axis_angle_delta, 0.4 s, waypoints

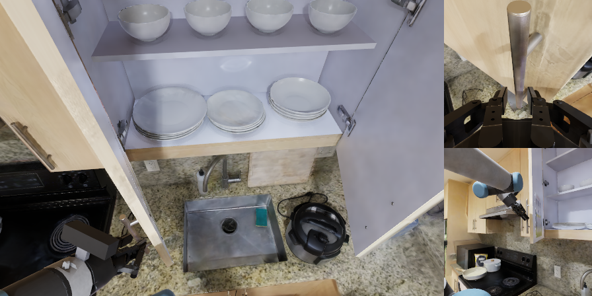R 351 188 887, 63 -27 -73, -40 -92 0, 28. Camera 153 -6 1432, 66 -1 -75, -2 -100 0

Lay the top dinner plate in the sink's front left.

position: -3.9 1.5 1.9; rotation: -0.10 0.96 0.27 0.9; gripper: 2.8
